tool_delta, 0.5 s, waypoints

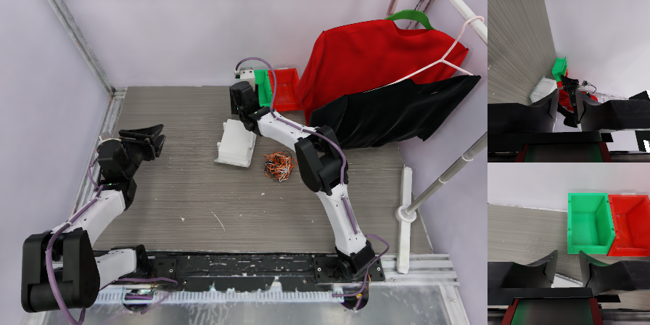R -11 753 686, -10 42 90, 99 -1 11, 46. L -267 666 487, 15 23 96, 4 -97 22, 36. Camera 854, -1 87 49, 100 1 0

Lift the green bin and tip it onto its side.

R483501555500500500501 L500500500500500500501
